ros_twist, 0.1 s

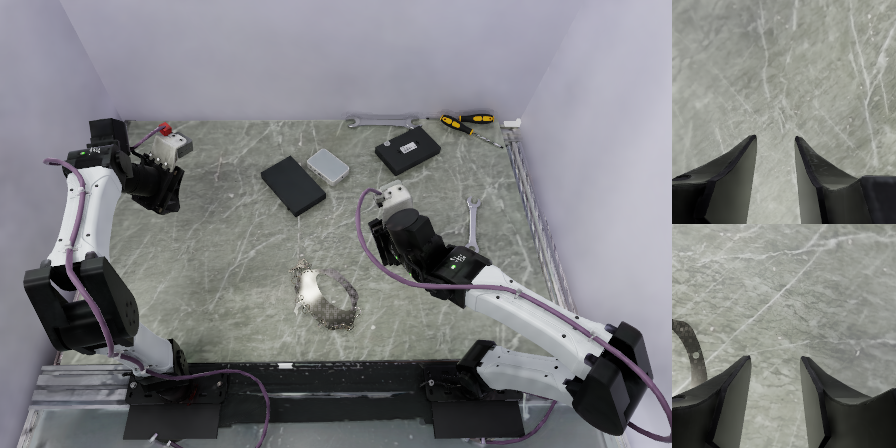R 261 -131 172, 79 24 -56, 39 -91 16, 37. L 344 332 177, 46 -31 -83, -55 -83 1, 29. Camera -175 7 957, 51 -3 -86, -1 -100 3

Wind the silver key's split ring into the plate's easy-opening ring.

right_twist: {linear: {x: 0.008, y: -0.028, z: 0.005}, angular: {x: 0.03, y: 0.00, z: -0.04}}
right_gripper: {position: 0.038}
left_twist: {linear: {x: 0.000, y: 0.000, z: 0.000}, angular: {x: 0.00, y: 0.00, z: 0.00}}
left_gripper: {position: 0.030}
